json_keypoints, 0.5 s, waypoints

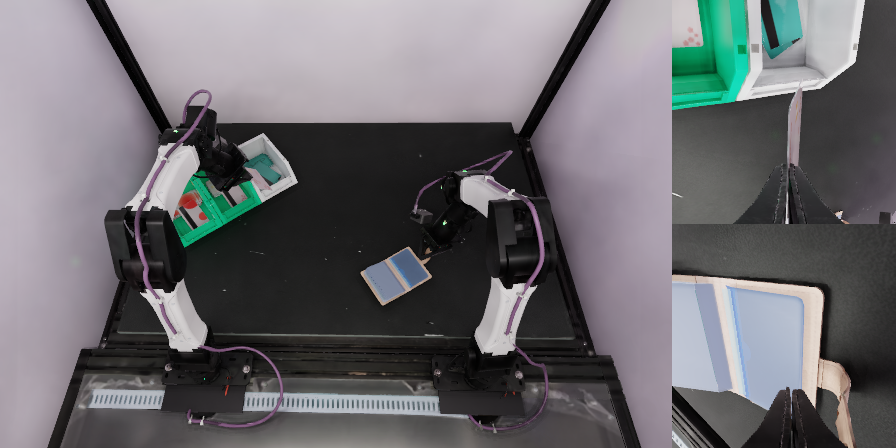R 282 -205 40, -27 42 -87, 44 -75 -50, 0. L 436 241 166, 35 -37 -86, 52 -69 51, 1. Camera -171 -12 956, 51 3 -86, 2 -100 -2
{"right": {"points": [314.8, -255.1, 144.1, 277.7, -197.7, 45.0, 286.6, -212.6, 35.0]}, "left": {"points": [393.9, 285.9, 269.3, 440.9, 234.1, 171.2, 430.2, 248.4, 160.7]}}

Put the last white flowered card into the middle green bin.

{"left": {"points": [451.6, 357.1, 265.1, 479.7, 316.4, 155.3, 468.6, 331.7, 148.7]}}
